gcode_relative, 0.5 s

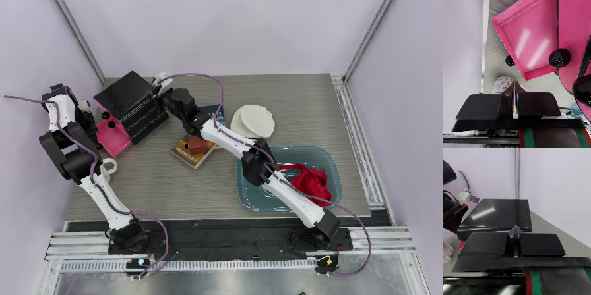R 499 283 200, 64 76 5, 77 -64 -1, 0. L 355 498 96, 13 0 -99, 39 -92 5, 0. Camera -182 17 951, 51 0 -86, -1 -100 -1

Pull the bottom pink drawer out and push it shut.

T1 G91 G1 X-0.5 Y0.4 Z0.0
T2 G91 G1 X5.7 Y-6.2 Z-37.8 A-1.9 B-2.6 C1.2 S0.0
